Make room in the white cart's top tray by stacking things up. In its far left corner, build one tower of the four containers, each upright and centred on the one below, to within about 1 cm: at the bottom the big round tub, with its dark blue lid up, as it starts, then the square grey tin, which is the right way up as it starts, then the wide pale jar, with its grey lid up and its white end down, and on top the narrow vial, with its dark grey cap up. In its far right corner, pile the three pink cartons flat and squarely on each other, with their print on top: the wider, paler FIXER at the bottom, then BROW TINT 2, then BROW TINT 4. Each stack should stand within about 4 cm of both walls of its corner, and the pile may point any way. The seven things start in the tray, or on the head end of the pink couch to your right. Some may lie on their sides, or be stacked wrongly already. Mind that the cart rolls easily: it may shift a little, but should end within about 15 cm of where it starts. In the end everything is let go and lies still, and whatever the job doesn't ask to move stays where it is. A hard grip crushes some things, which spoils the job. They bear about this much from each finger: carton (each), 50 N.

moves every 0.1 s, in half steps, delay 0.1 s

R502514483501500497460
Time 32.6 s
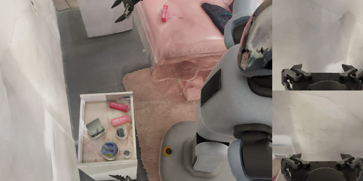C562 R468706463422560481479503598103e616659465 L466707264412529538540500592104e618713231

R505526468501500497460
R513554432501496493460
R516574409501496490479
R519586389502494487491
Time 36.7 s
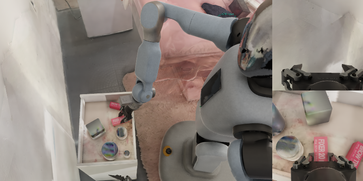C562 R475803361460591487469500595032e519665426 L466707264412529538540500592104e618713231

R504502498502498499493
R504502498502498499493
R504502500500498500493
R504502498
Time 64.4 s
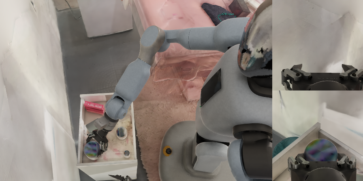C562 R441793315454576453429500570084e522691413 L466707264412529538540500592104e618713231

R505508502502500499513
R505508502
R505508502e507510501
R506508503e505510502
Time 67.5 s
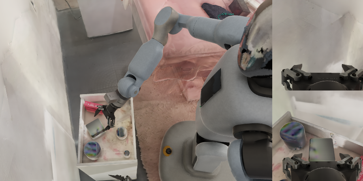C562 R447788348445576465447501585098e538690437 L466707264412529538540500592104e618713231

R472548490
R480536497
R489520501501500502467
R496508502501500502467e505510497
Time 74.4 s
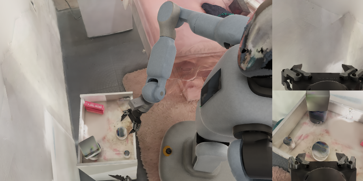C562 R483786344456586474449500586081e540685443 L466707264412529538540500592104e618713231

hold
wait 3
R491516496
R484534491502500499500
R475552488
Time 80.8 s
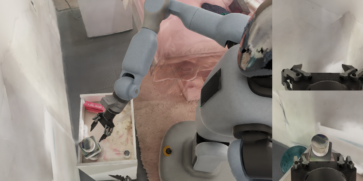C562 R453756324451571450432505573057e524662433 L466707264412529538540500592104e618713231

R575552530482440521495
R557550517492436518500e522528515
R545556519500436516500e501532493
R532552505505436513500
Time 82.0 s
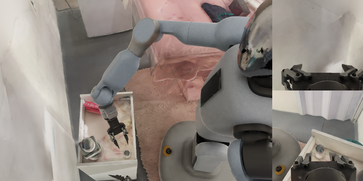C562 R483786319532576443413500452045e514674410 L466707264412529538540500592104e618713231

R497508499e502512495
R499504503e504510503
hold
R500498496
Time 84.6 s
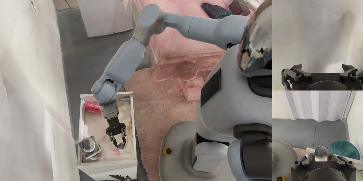C562 R480762312521577439405502469029e517670421 L466707264412529538540500592104e618713231

R394402506499528503490e498480505
R379422507499528503490
R371434509501526502490
R382460510501522502490
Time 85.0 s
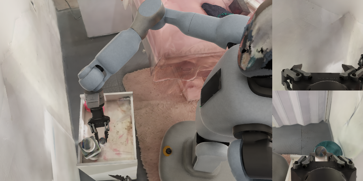C562 R459744313508577437401501488029e517665422 L466707264412529538540500592104e618713231

R394480510499518503490e481508458
R441512509500510500490e491524471
R477532504499506498490
R498528501
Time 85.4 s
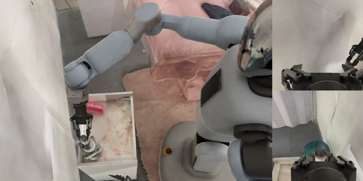C562 R442741314501577436400500498029e513665415 L466707264412529538540500592104e618713231

R500510500
hold
hold
R498510501499500503490
R496520502
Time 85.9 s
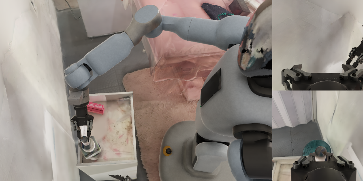C562 R442744314501577436400500499029e514667414 L466707264412529538540500592104e618713231

R502524504
R500522504
R501512502501500502517
R500506500501500502517
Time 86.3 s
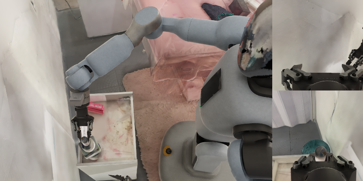C562 R442747315500576435400499499030e514669414 L466707264412529538540500592104e618713231

R503504501500498500513
R501504502
R501504502
R503504501
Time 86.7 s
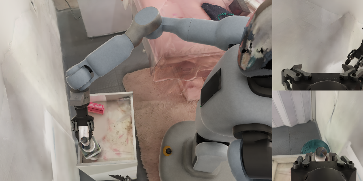C562 R442747315500576435400499499045e514669414 L466707264412529538540500592104e618713231

hold
R502488512
R502472524
R496436548
R496406559
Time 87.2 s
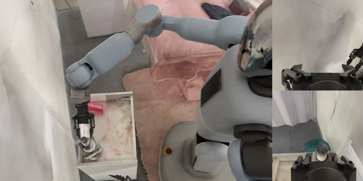C562 R443745319501577436400500498045e515667417 L466707264412529538540500592104e618713231

R492394552
R496400539
R501426522e511478524
R499444514e509490516
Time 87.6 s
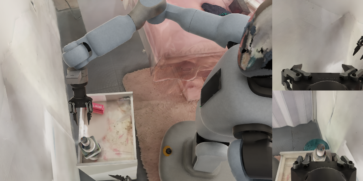C562 R442726329501577436400499498045e517659425 L466707264412529538540500592104e618713231

R500472504
R498490501
R497494499
R497494499
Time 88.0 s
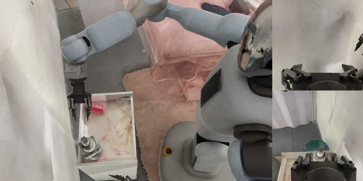C562 R442722330501577436400499498045e518658426 L466707264412529538540500592104e618713231

R498494501
R498494501
R497496499
hold
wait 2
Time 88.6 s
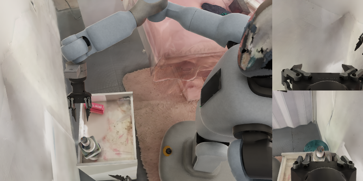C562 R442722330500576436400499498045e518658426 L466707264412529538540500592104e618713231

hold
hold
hold
hold
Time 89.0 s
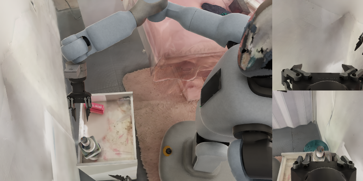C562 R442721330500576436400499498045e518658426 L466707264412529538540500592104e618713231

hold
hold
hold
hold
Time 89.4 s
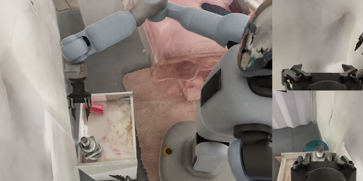C562 R442721330500576436400499498045e518658426 L466707264412529538540500592104e618713231

hold
hold
hold
hold
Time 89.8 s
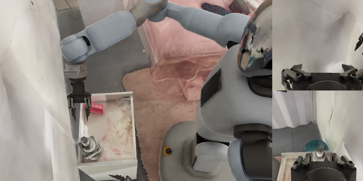C562 R442721330500576436400499498045e518658426 L466707264412529538540500592104e618713231

done
